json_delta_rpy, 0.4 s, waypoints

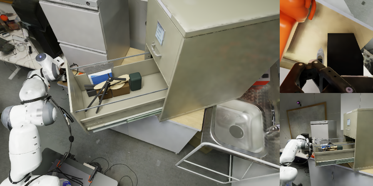R 694 449 48, 29 14 -95, -47 88 -2, 76. Camera 149 -455 1115, 52 21 -83, 40 -92 2

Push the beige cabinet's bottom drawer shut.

{"arm": {"position": {"x": -20.0, "y": -9.8, "z": 72.4}}}
